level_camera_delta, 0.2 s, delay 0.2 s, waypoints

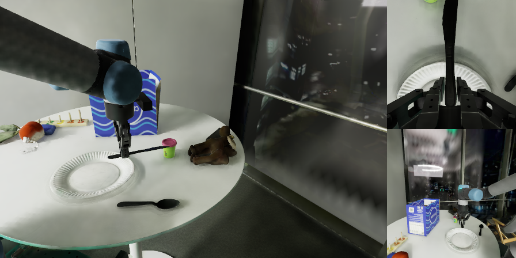R -188 358 584, 0 100 0, 45 0 -89, 19. Camera 438, 2 43 90, 100 -5 0

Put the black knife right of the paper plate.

R596519433500518501481
